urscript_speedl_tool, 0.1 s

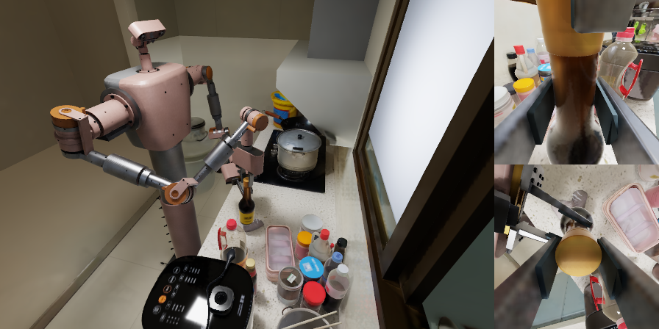R 0 610 769, 0 100 0, 72 0 -69, 33. L -1 667 775, 31 18 -93, -95 -1 -31, 32. Camera 907, 0 56 83, 100 0 0

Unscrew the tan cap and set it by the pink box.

speedl(in_tool([0.002, 0.001, -0.009, -0.01, 0.01, -2.00]), a=5) # right
rq_move(255) # right
speedl(in_tool([0.000, 0.000, 0.000, 0.00, 0.00, 0.00]), a=5) # left
rq_move(255) # left
